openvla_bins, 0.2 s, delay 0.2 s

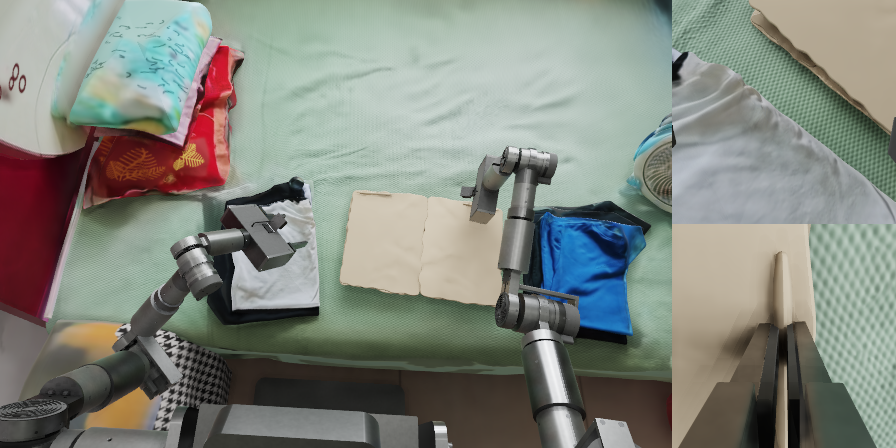R 381 -52 1293, 4 29 96, 24 -93 27, 3. L -105 16 1116, 56 -9 82, 62 71 -34, 80. Camera 1194, -1 -43 -90

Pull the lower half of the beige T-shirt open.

127 123 120 136 130 127 0 128 128 128 128 128 128 255
